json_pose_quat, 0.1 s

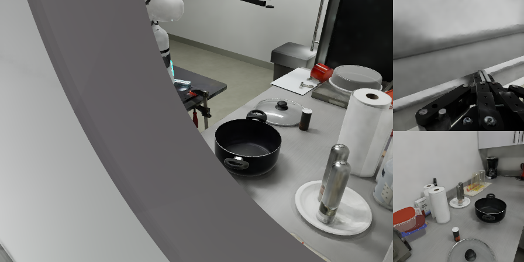R 69 -423 -54, -48 13 -87, -87 6 49, 0. Camera 1006 -903 781, -54 63 -56, 76 65 0
{"arm": {"position": [0.069, -0.423, -0.054], "rotation": [0.140, 0.649, -0.716, -0.217], "gripper": 0.000}}

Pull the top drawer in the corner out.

{"arm": {"position": [0.084, -0.374, -0.047], "rotation": [0.071, 0.619, -0.735, -0.266]}}
